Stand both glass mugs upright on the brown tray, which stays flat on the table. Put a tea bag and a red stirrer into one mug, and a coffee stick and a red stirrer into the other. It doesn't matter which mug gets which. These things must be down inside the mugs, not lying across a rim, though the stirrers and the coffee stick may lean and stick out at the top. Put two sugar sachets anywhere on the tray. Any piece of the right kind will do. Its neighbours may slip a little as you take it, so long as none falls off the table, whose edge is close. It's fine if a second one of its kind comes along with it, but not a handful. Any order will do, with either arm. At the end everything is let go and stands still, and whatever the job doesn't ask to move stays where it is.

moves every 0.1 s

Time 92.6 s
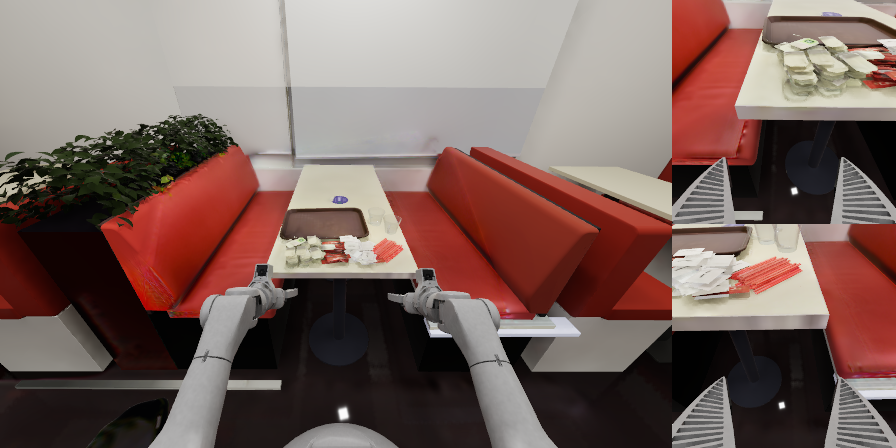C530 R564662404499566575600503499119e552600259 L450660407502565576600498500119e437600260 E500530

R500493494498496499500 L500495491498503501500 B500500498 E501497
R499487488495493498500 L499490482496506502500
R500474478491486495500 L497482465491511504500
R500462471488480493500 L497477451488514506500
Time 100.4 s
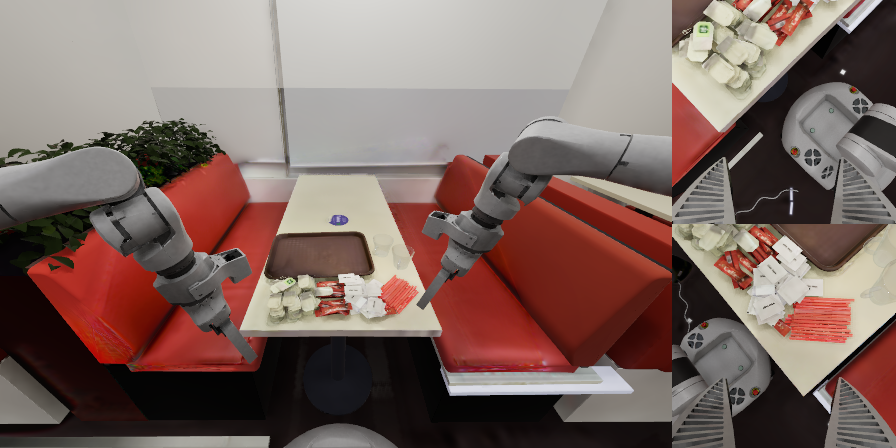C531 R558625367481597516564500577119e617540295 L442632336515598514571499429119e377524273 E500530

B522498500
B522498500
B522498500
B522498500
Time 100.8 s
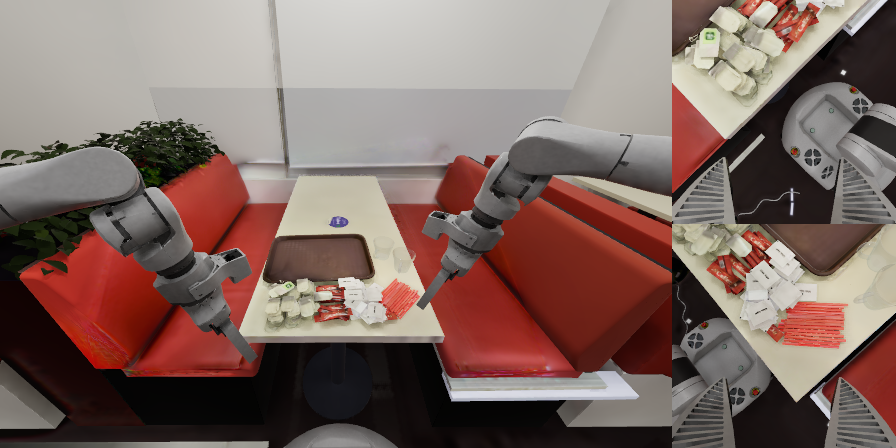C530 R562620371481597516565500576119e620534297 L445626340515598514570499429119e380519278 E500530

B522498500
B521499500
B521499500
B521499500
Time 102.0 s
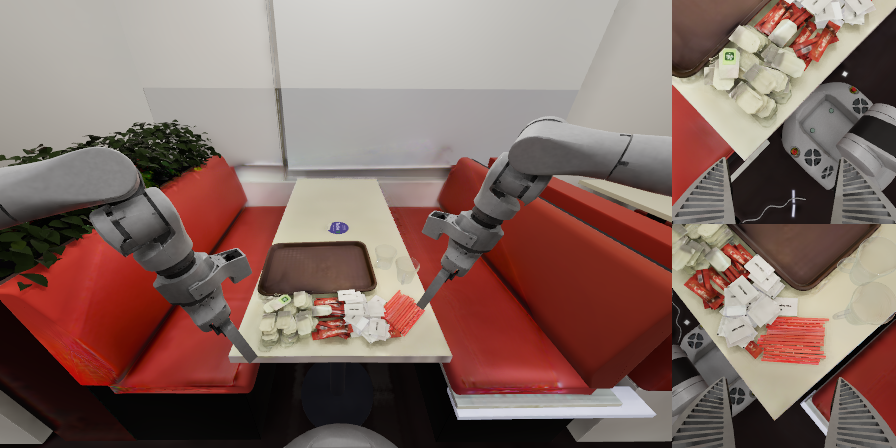C530 R562623369481597516565500576119e621537296 L446629338515598514570499429119e380522276 E500530

B522499500
B522499500
B522499500
B522498500
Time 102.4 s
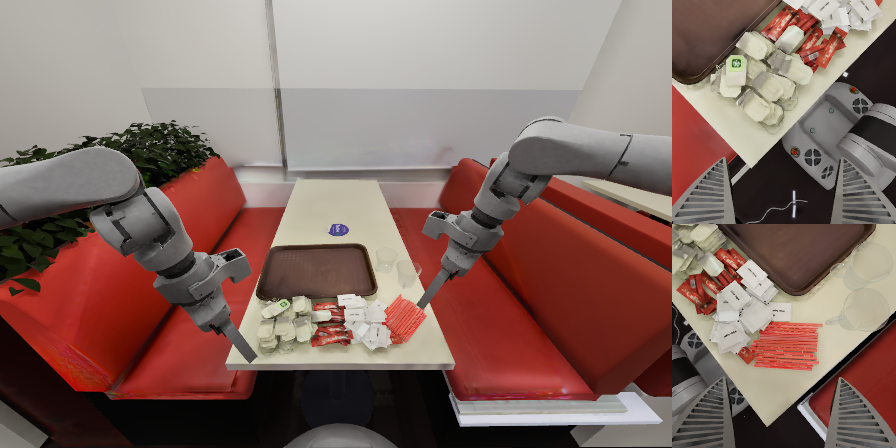C530 R563618371481597516565500576119e622532298 L447625340515598514570499429119e382517278 E500530

B522498500
B522498500
B522498500
B522498500
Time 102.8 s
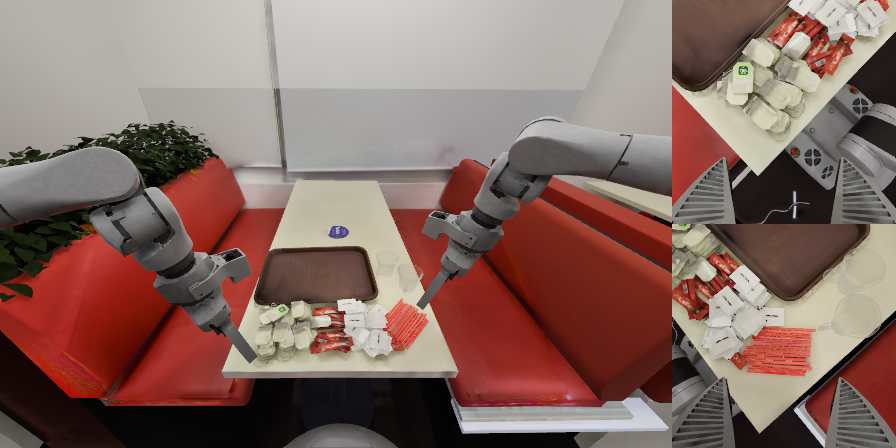C531 R562624368481597516565500576119e620538295 L445630338515598514570499428119e379523277 E500530

B522498500
B522498500
B522499500
B521499500
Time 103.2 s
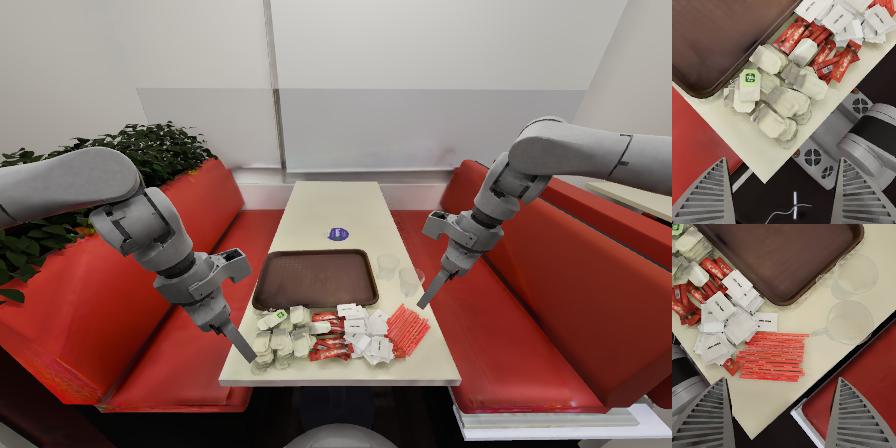C529 R565621371481597516566500575119e622535297 L448628342515598514569499428119e382520281 E500530

B521499500
B521498500
B522498500
B522498500
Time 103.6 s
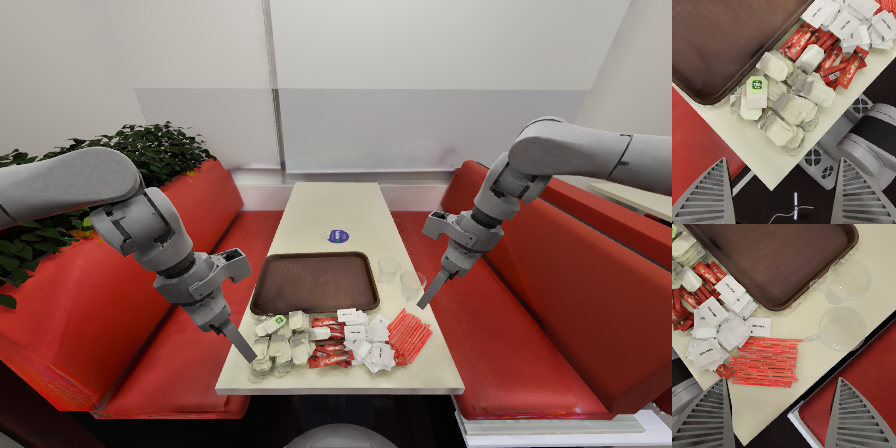C530 R563620369481597516565500576119e622535296 L447627338515598514570499429119e381519276 E500530

B522498500
B522498500
B522498500
B522498500
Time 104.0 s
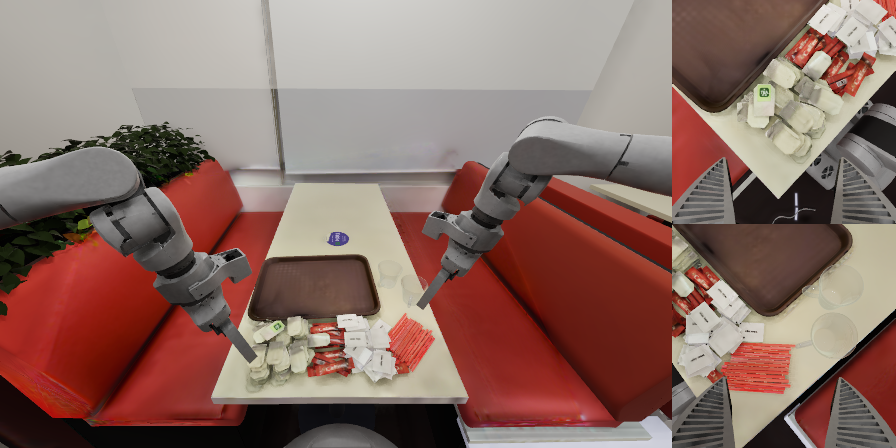C530 R565621368481597516564500576119e624536295 L449628337515598514571499429119e383520275 E500530

B522498500
B522499500
B522499500
B522499500
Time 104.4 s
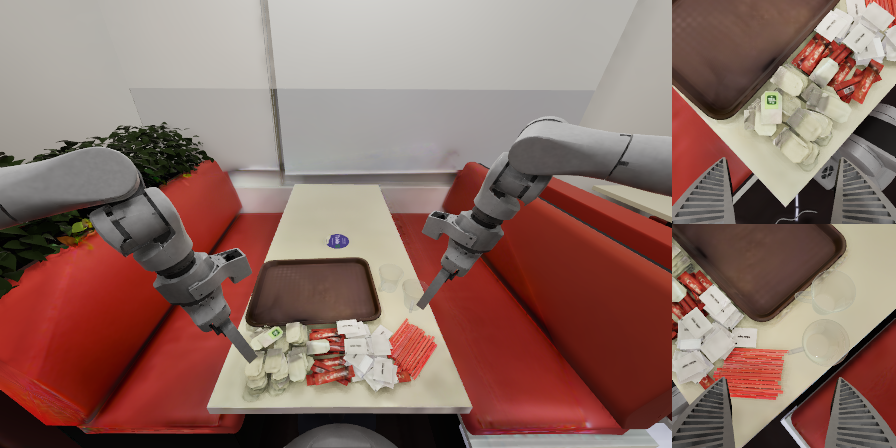C530 R567623365481597516565500576119e625538291 L451630334515598514570499429119e385522272 E500530

B517499500
B512499500
B507499500
hold
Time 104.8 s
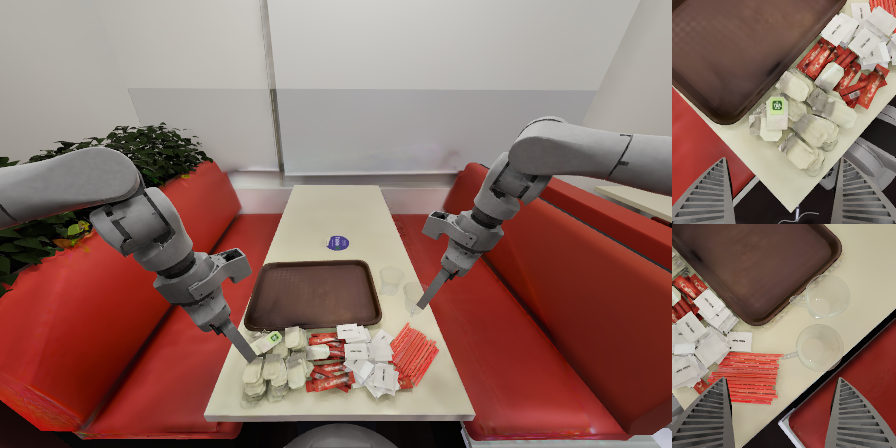C531 R558620370481597516564500577119e617535297 L442627338515598514571499429119e377519276 E500530

hold
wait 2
R496503510501505501494
R493506520502509501494
R486515536503515502500
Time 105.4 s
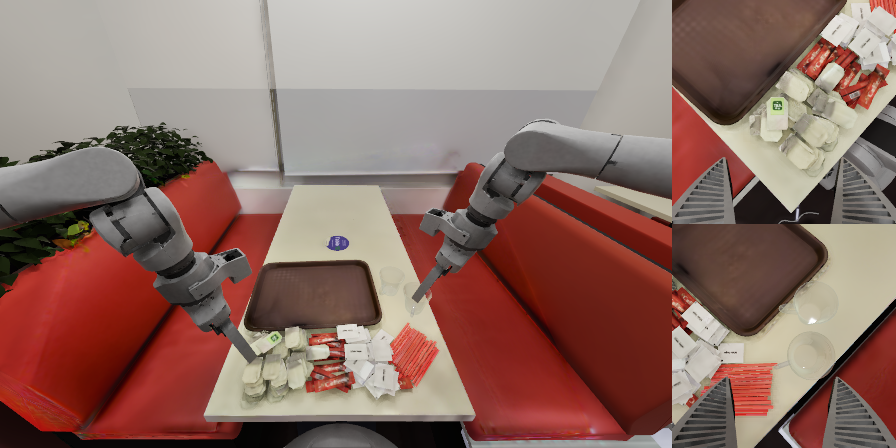C531 R556621376481596520572499570113e614537300 L442627338515598514571499429119e377519276 E500530

R479521549504521503500e476510525
R477524556504524503500e472510526
R477517563506524503500
R477516556506521503500
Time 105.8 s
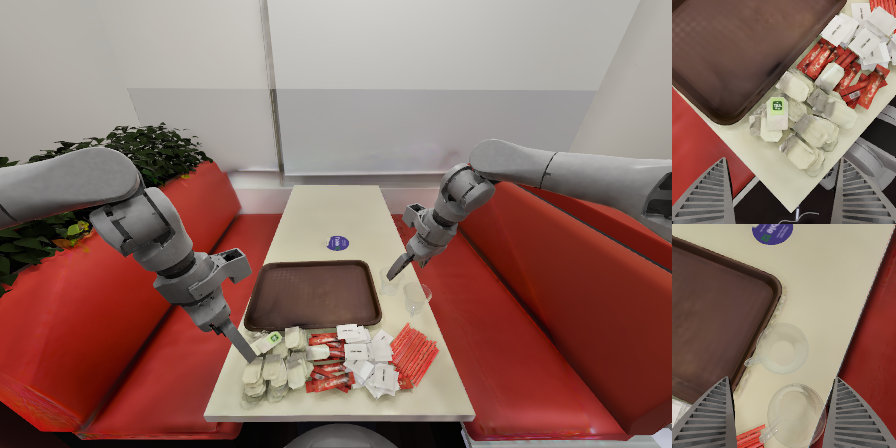C531 R548628400486593533591499542113e604541310 L442627338515598514571499429119e377519276 E500530

R479520544503519503500
R484515529502513502500
R489511517501508501500
R494507505500504501500
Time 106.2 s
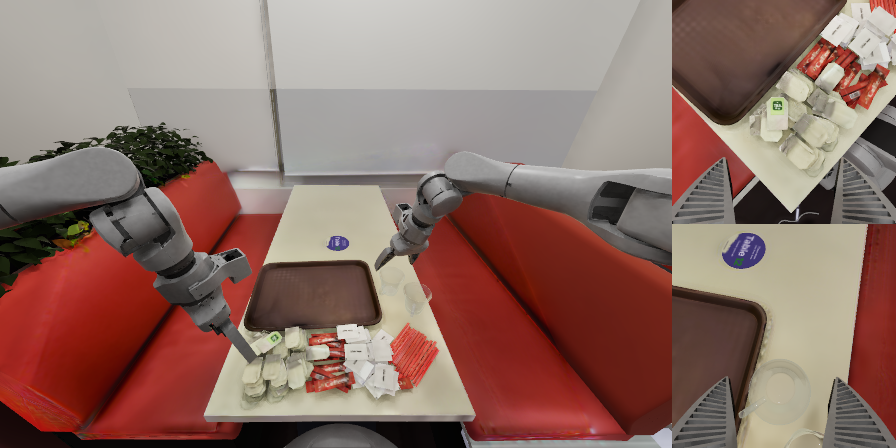C531 R544633412490592538597500526113e595545314 L442627338515598514571499429119e377519276 E500530

R497504500
R499503498
R499502498
R499502498
R499502498
R499501499
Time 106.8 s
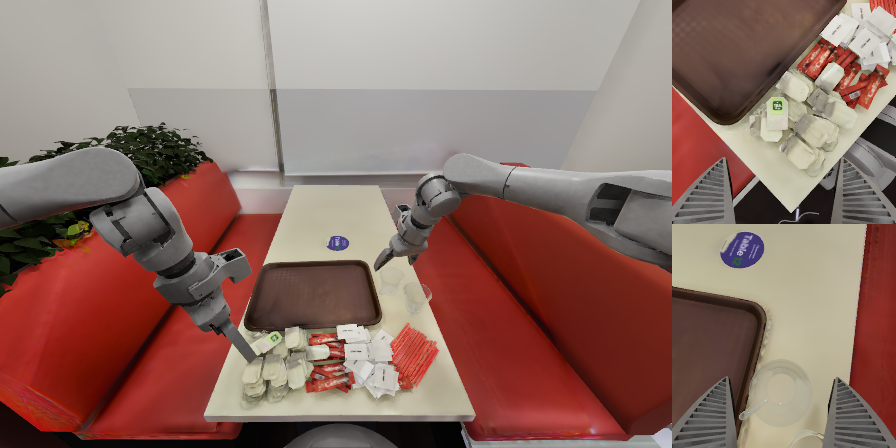C531 R543633411490592538597500525113e595546315 L442627338515598514571499429119e377519276 E500530

hold
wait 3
R500507500
R500514500
R500523500
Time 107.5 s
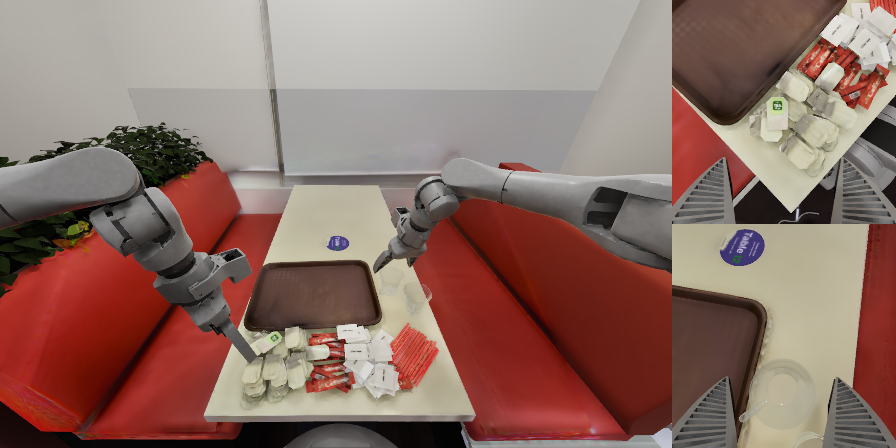C531 R543637412489592538597501525113e594547314 L442627338515598514571499429119e377519276 E500530

R500529499
R500524498
R500516499
R501508500500499500495
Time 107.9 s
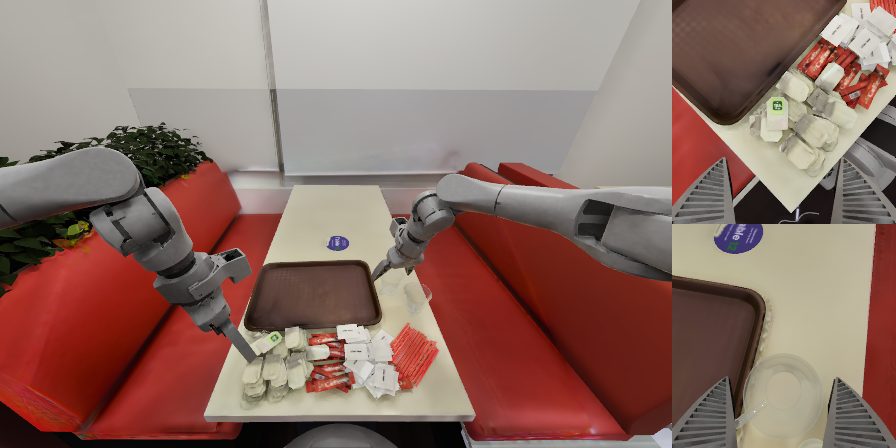C531 R542644411489592538597501525112e593551314 L442627338515598514571499429119e377519276 E500530

R501503500500499499495
R502501500500499499491
R502501500500500499491
R502501500500500500491
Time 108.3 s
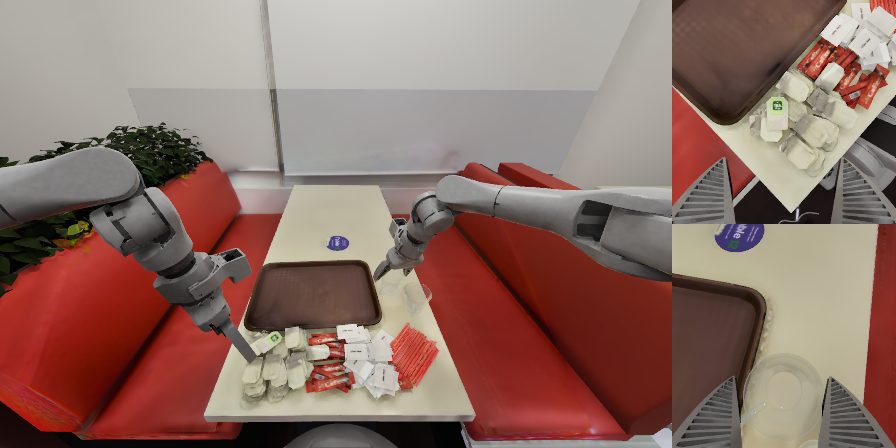C531 R542645411489592538597500526098e593551314 L442627338515598514571499429119e377519276 E500530

R502501500500500500491
R501501500500500500491
R502500500500500500491
R502500500500500500495
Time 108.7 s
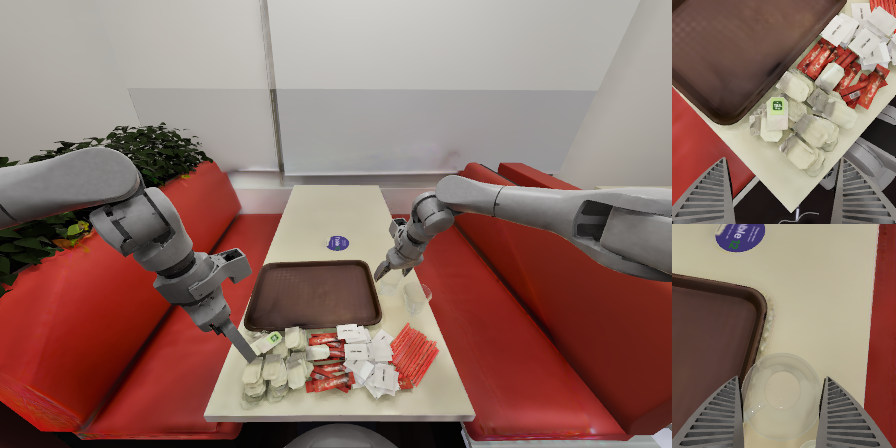C531 R542645411489592538597501526093e593551314 L442627338515598514571499429119e377519276 E500530

R502500500500500499495
R500493500500500499495
R498487499500500500505
R493477499
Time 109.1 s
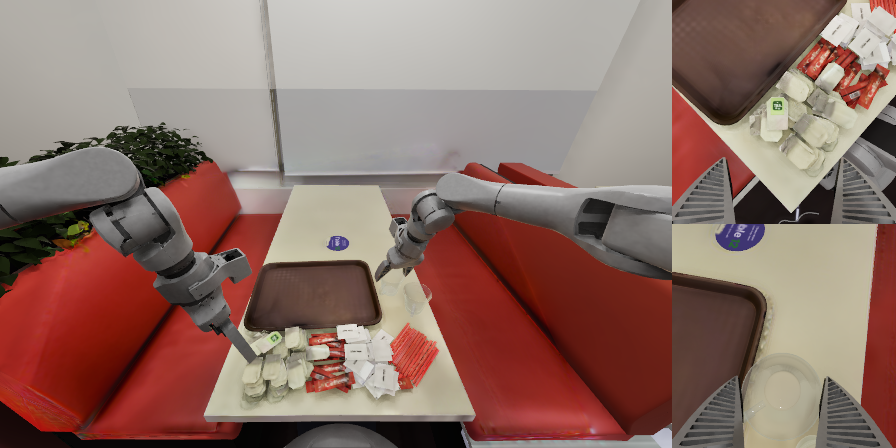C531 R542643410490592537597500526093e593550314 L442627338515598514571499429119e377519276 E500530

R493469501
R494473503
R496481503e497497502
R497489502e497501501
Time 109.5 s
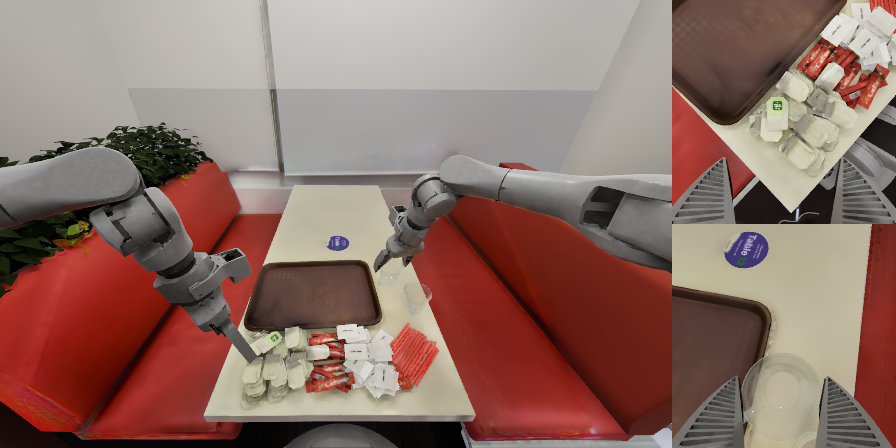C531 R541634411490592538597500526093e594547315 L442627338515598514571499429119e377519276 E500530

R498499498
R498501498
R498499500
R498498500
R498498500
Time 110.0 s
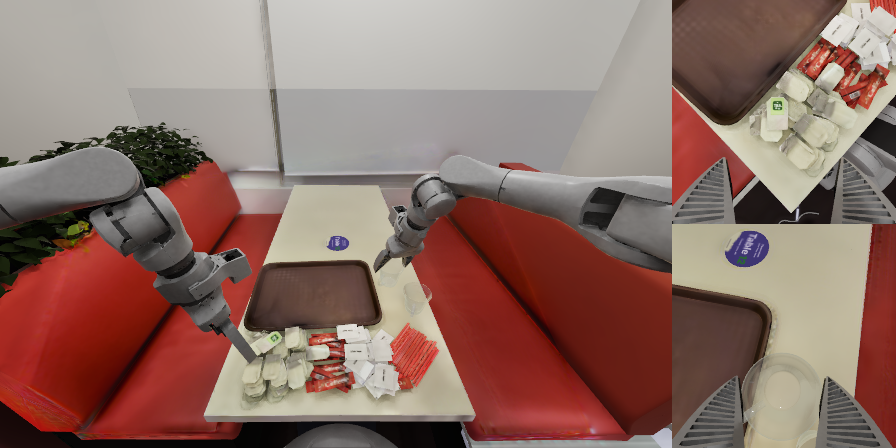C531 R541634411490592538597500526093e593548315 L442627338515598514571499429119e377519276 E500530

R498499500
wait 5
R490499497500498500500
R480498494500496500500
R459497488500492500500
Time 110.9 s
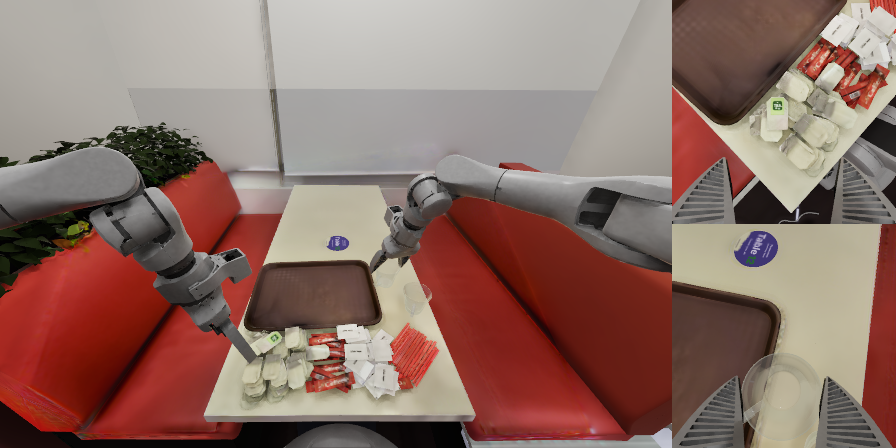C531 R535634409488592538596500529093e592548316 L442627338515598514571499429119e377519276 E500530

R445495485500489500500
R437494482500488500500
R437493483500488500500
R436494483500487500500
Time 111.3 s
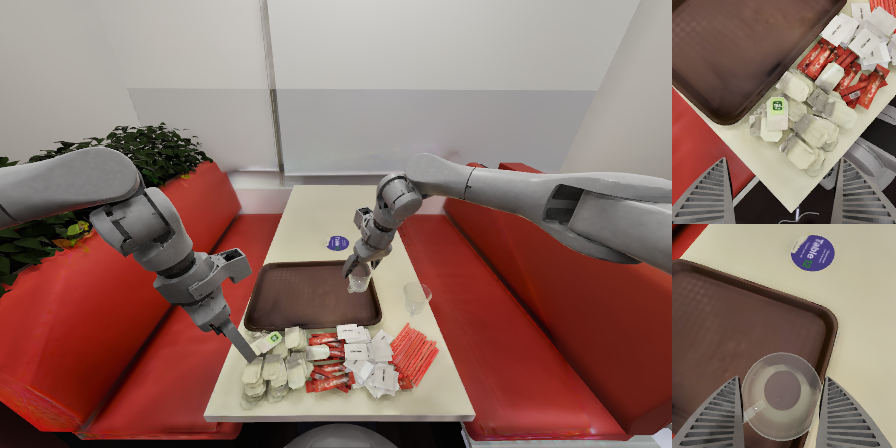C531 R511632402482592535590501544093e583548320 L442627338515598514571499429119e377519276 E500530

R437494483500487500500
R437494483501488500500
R437495484501488499500
R437499484501488499500
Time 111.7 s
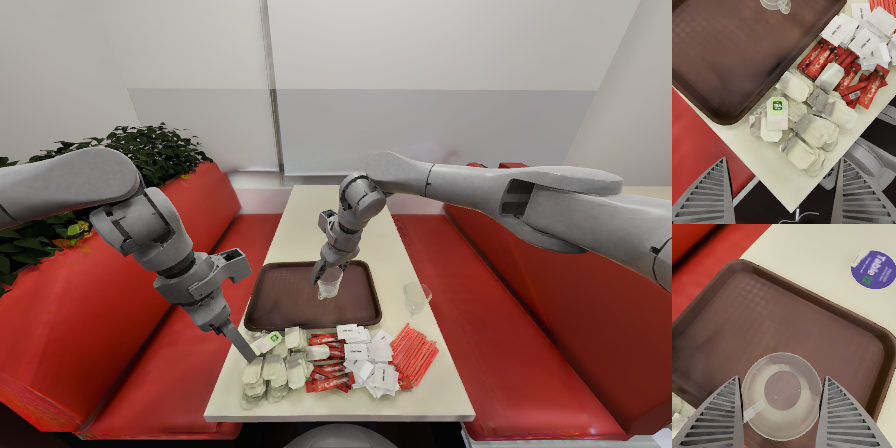C531 R486631395477592531581501558093e568547323 L442627338515598514571499429119e377519276 E500530

R436502484501487500500
R442510484501488500500
R447515485500489500500e456507496
R465520490500493500500e469510494
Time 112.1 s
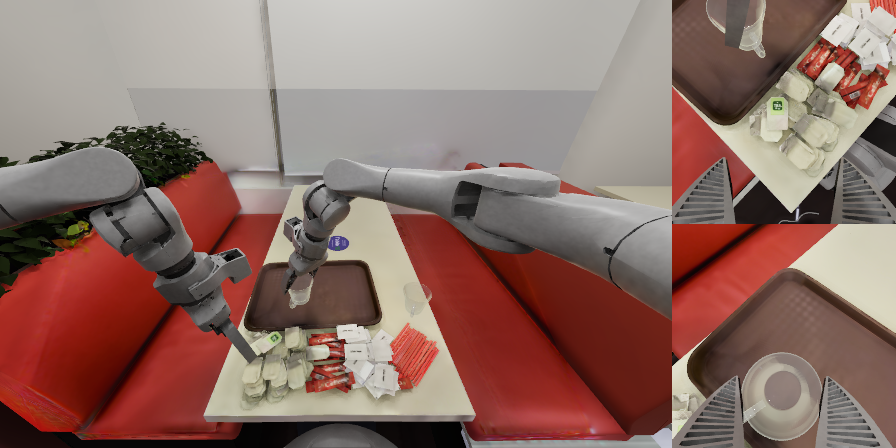C531 R465635390472592528572500570093e553548323 L442627338515598514571499429119e377519276 E500530

R481525490499497500500
R494522497
R497517499
R499512500
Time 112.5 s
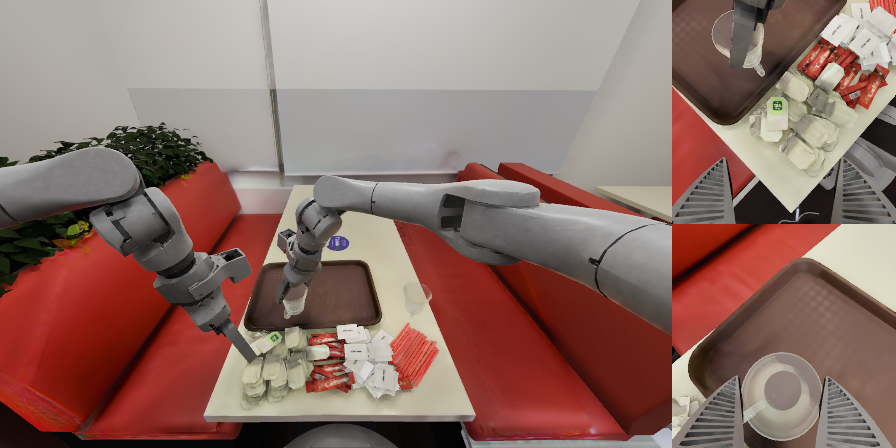C531 R462642388472592527571501571093e549551321 L442627338515598514571499429119e377519276 E500530

R499508500
R499504501
R499502501
R499501501501500500520
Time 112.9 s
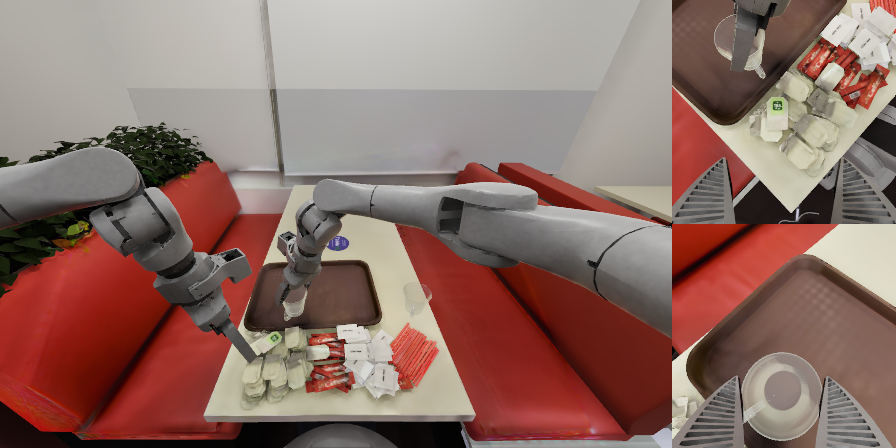C531 R462644388472592527571501571096e549552321 L442627338515598514571499429119e377519276 E500530

R500501501501500500520
R500501501501500500513
R502501502
R502501502
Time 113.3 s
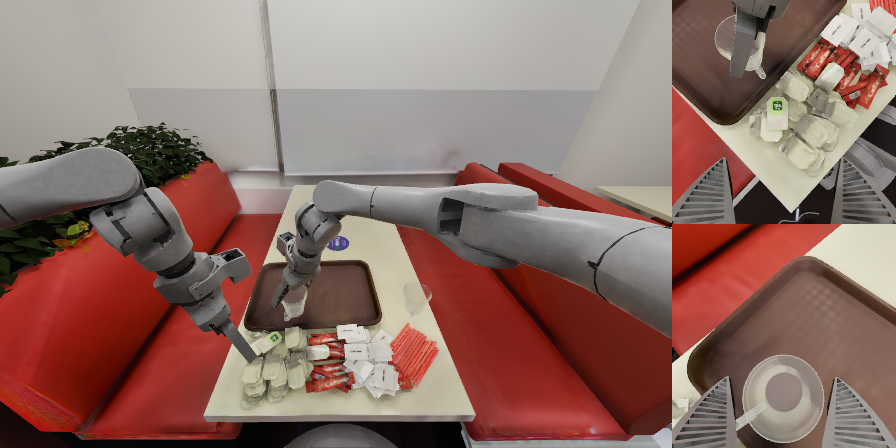C531 R462644388472592528571501571112e549553321 L442627338515598514571499429119e377519276 E500530

R501500501
hold
hold
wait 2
R500492500
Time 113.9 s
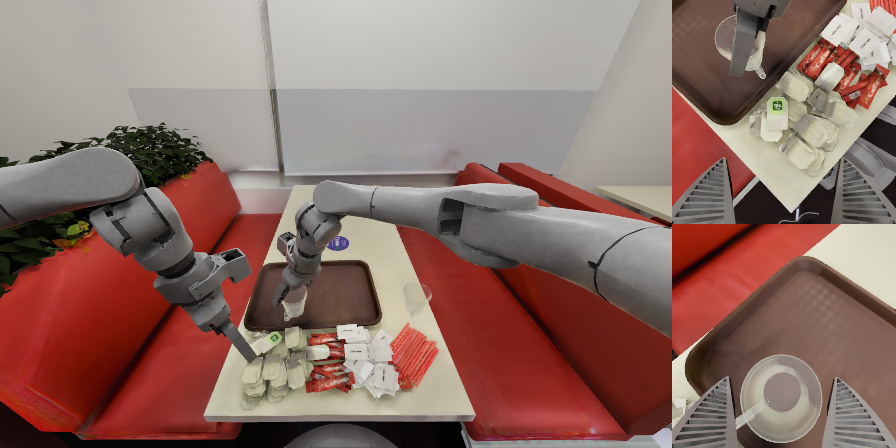C531 R462644388472592528571500571112e549552321 L442627338515598514571499429119e377519276 E500530

R500483500
R504464500
R510450502500501500500
R534461505500505500500
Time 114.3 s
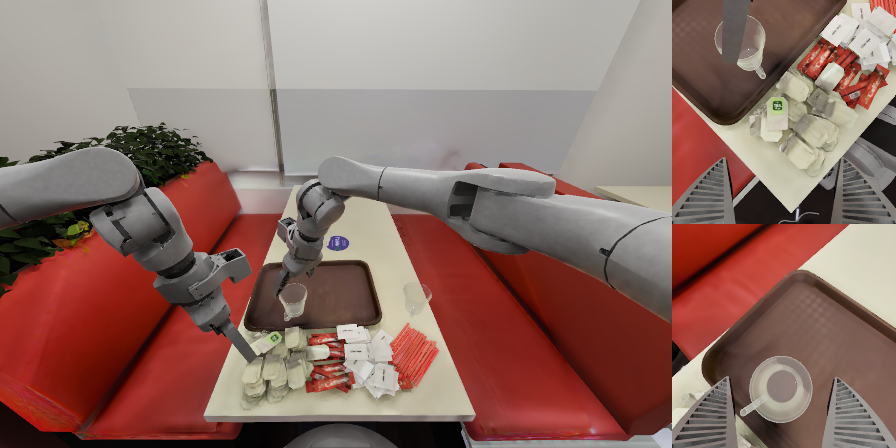C531 R465631388472592528572501569112e554548323 L442627338515598514571499429119e377519276 E500530

R556477505500508499500
R569493505500509499500
R569501504500509500500
R569506503500509500500
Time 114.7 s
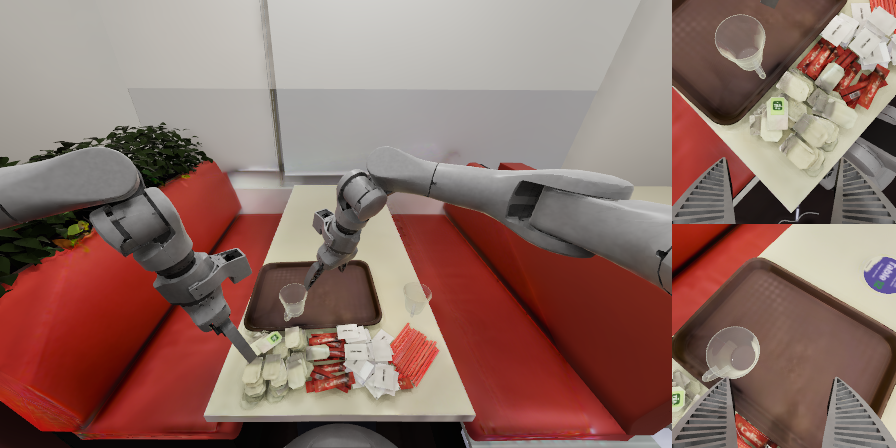C531 R490627389476592531580500561112e575548321 L442627338515598514571499429119e377519276 E500530

R569506503500509500500
R569506503500509500500e552497481
R569506503500509501500e549495478
R568503503500509501500
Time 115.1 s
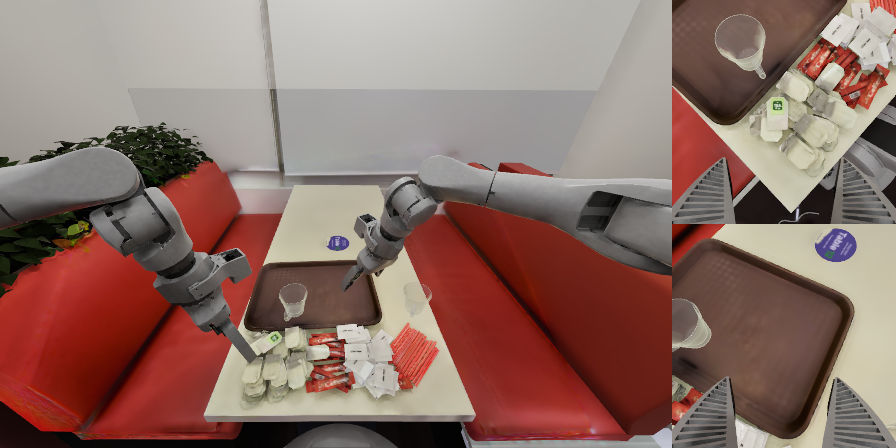C531 R518630390480592534586500551112e595548313 L442627338515598514571499429119e377519276 E500530

R570503505500509500500
R569505503500509500500
R569505502500508500500
R562505501500507500500
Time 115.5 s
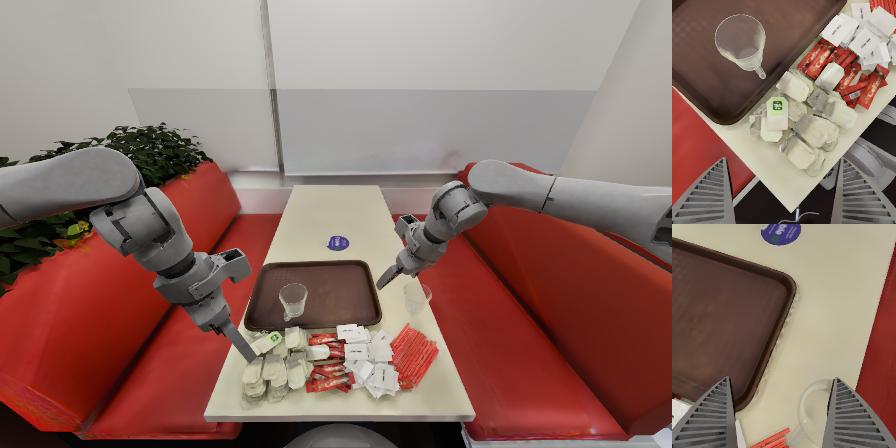C531 R544632392484592536592500540112e608548303 L442627338515598514571499429119e377519276 E500530

R555505500499507500500
R538503500499505500500
R525501501
R511500500
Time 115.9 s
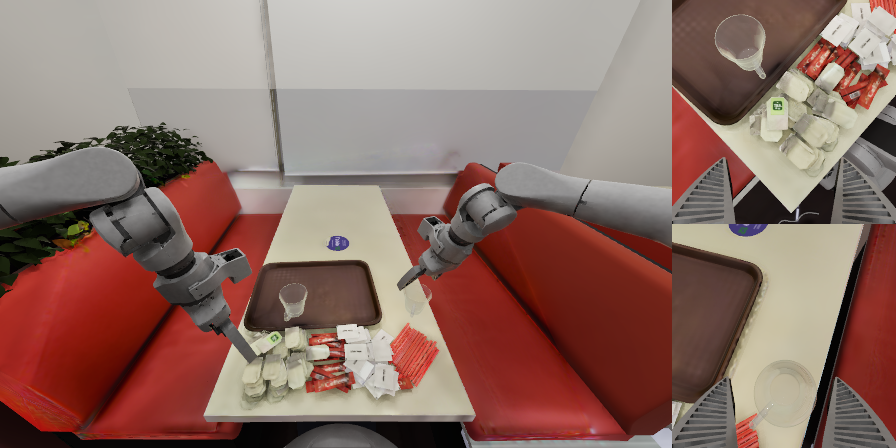C531 R558633392486592537594500535112e614547298 L442627338515598514571499429119e377519276 E500530

R504500499
hold
hold
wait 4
R500507500
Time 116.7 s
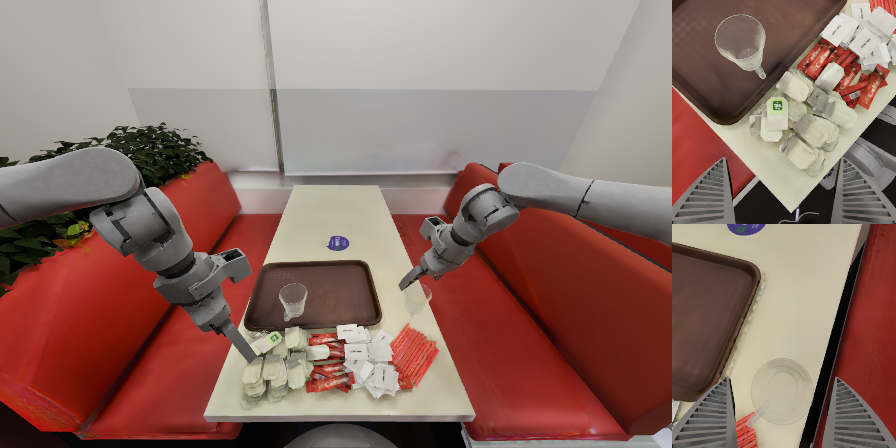C531 R559634392486592537594500535112e614547298 L442627338515598514571499429119e377519276 E500530

R500514501
R499523500
R498530499
R498525498
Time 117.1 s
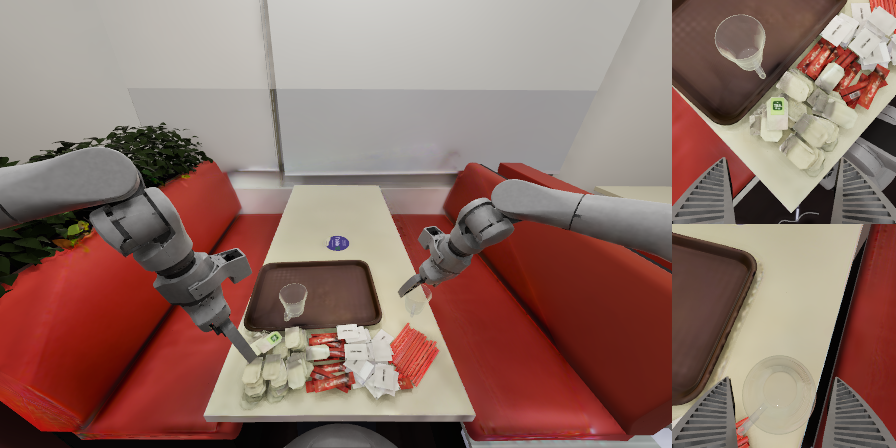C531 R559642392486592537594500535112e614550297 L442627338515598514571499429119e377519276 E500530

R498517498
R498508500500501500495
R498503500500501500495
R499501500500500500491
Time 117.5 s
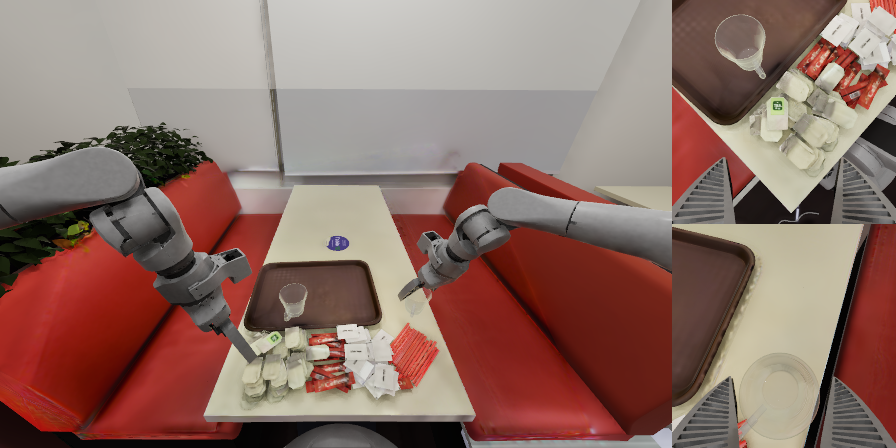C531 R559644392487592537594500535105e613551297 L442627338515598514571499429119e377519276 E500530

R498501499500500501491
R498501499500500501491
R500501500500500500491
R500501500500500500491
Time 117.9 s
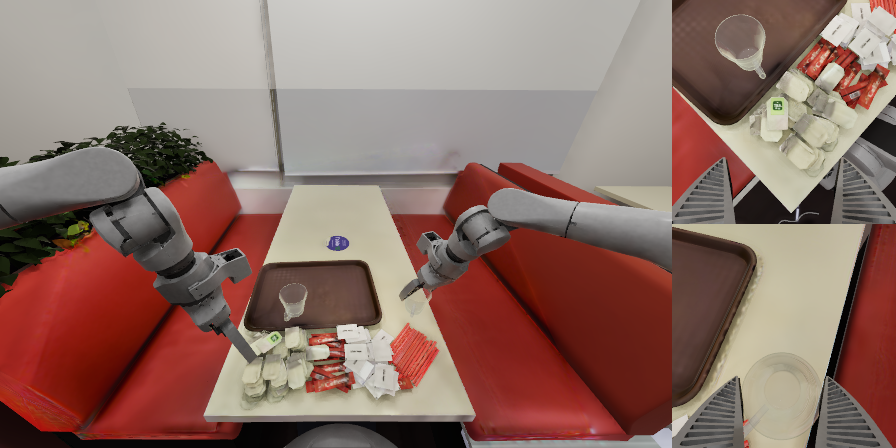C531 R559645392486592537594500535093e613551297 L442627338515598514571499429119e377519276 E500530

R500500500500500500491
R500500500500500500495
R500500500500500500495
R499493500500500500495
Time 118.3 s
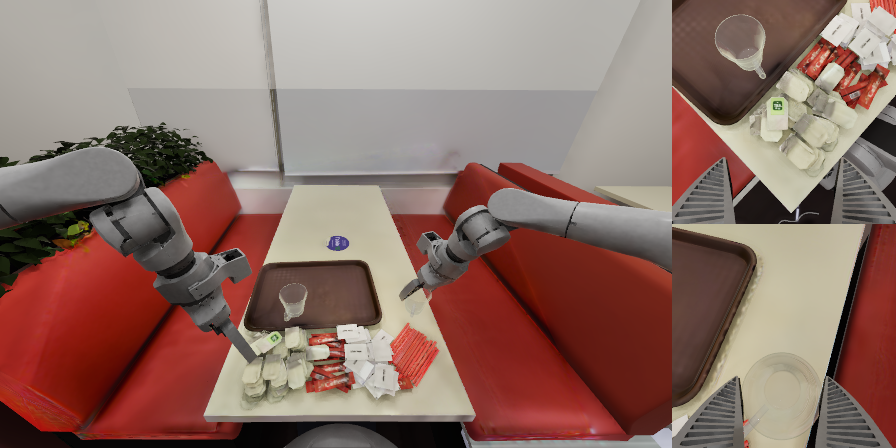C531 R559645392486592537594500535092e613551297 L442627338515598514571499429119e377519276 E500530

R497486499500500500505
R495476500
R495469502
R496474503
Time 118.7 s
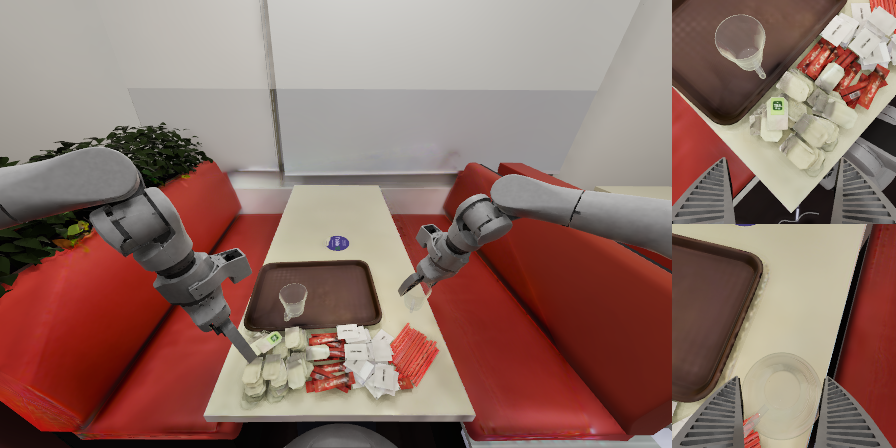C531 R557638391486592536594501535092e613549297 L442627338515598514571499429119e377519276 E500530

R498482503
R499490502
R500493503
R500495502
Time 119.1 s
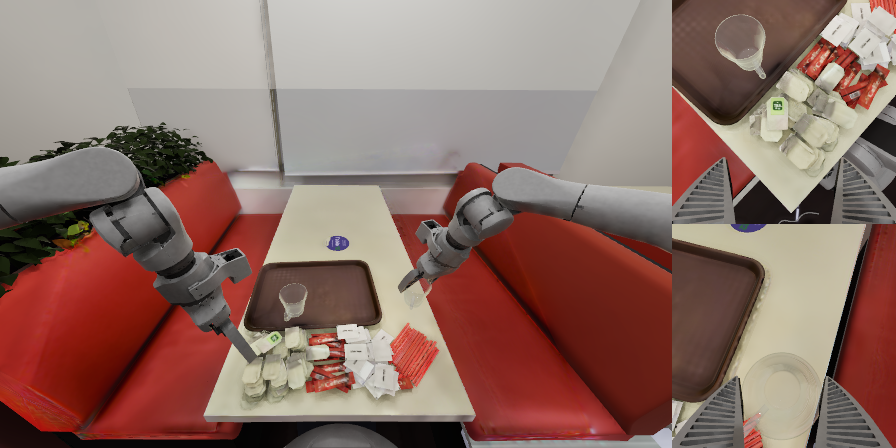C531 R556635391486592536594500535093e614548298 L442627338515598514571499429119e377519276 E500530

R500495502
R500496502
R500496502
R500497501
R500498501
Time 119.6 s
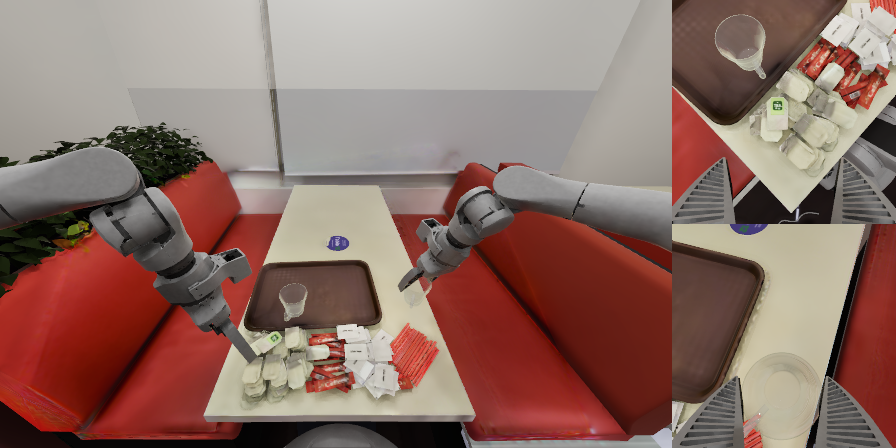C531 R556634391486592537594500535093e613547298 L442627338515598514571499429119e377519276 E500530

hold
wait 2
R489499500500498500500
R479498500500496500500
R459496499500493500500
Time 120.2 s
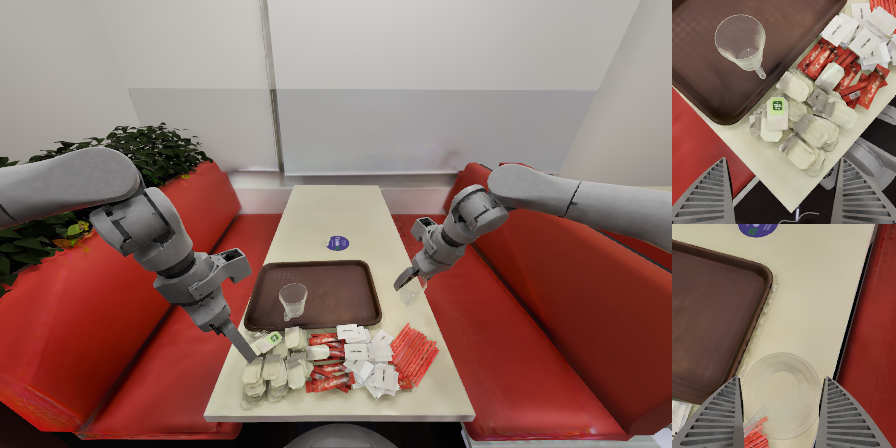C531 R551633391485592537593500538093e611548301 L442627338515598514571499429119e377519276 E500530

R445495499500490500500
R436495498500488500500
R435495498500488500500
R434496498499488500500
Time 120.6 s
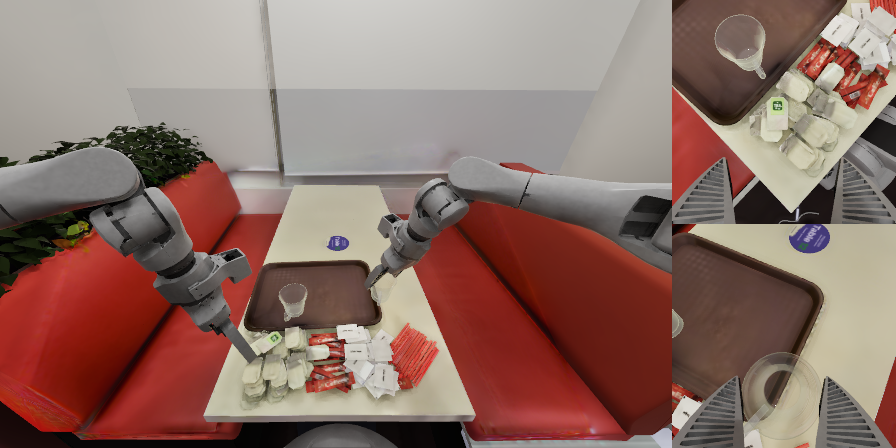C531 R527631391480592534586500551093e600548310 L442627338515598514571499429119e377519276 E500530

R435496498499487500500
R434499497500487500500
R434503498501488500500
R440513497500489500500
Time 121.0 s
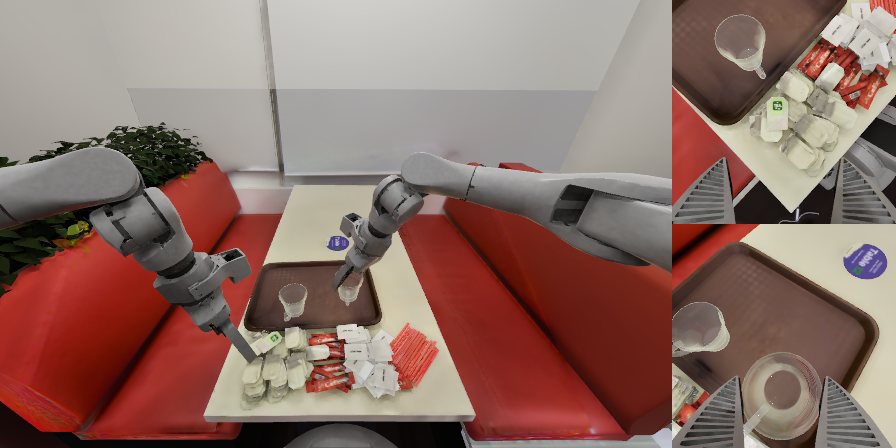C531 R502631391474592530576500565092e585548319 L442627338515598514571499429119e377519276 E500530

R446519497500490500500
R466524496499493500500
R481527495499496500500
R494524497
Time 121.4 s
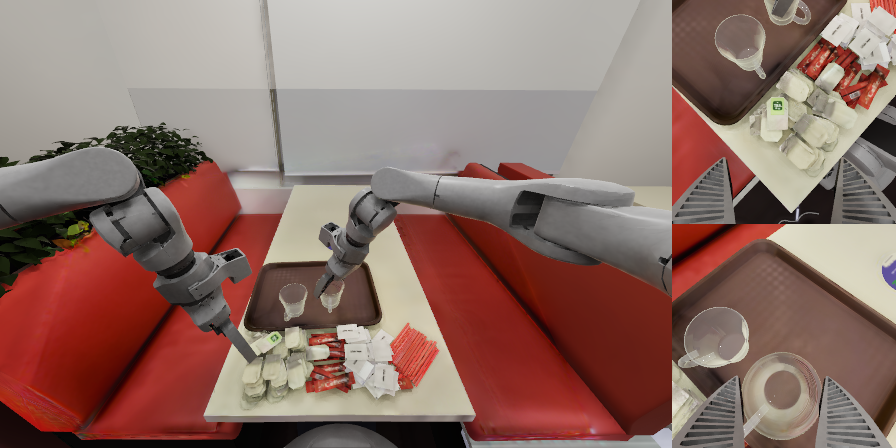C531 R490639391472592528571500571092e575551321 L442627338515598514571499429119e377519276 E500530

R496520497
R499514498
R499510498
R499507498
